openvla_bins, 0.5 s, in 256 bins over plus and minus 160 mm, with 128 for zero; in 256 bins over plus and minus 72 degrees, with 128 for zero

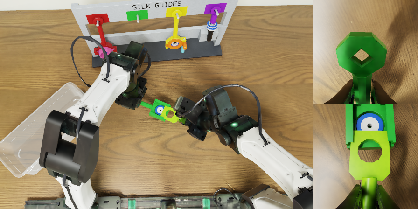R 86 48 839, -56 -1 83, 42 -87 27, 15. L -65 -11 870, 11 34 93, 38 -88 28, 14. Camera 904, 0 -32 -95

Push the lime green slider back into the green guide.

116 126 137 130 121 127 0 129 128 128 129 128 128 0
